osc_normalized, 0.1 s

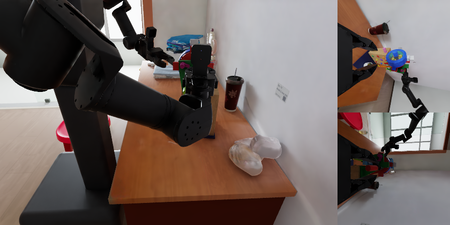R 438 -123 323, 17 99 -1, 98 -17 1, 44. L 346 205 249, 59 -78 -21, -80 -61 0, 48. Camera 307 -780 552, 3 86 -51, 100 -4 -1

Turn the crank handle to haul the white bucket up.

[0.003, 0.000, 0.001, -0.002, -0.001, -0.004, 0.33, 0.000, 0.000, 0.000, 0.000, 0.000, 0.000, -0.05]
